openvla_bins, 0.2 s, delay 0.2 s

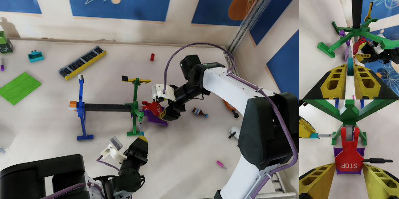R 39 34 729, -68 45 58, -13 -85 51, 59. L -28 135 669, 29 -71 65, 38 -53 -75, 12. Camera 699, 12 -53 -84

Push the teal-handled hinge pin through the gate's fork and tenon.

128 128 128 128 128 128 131 129 128 128 128 128 127 0
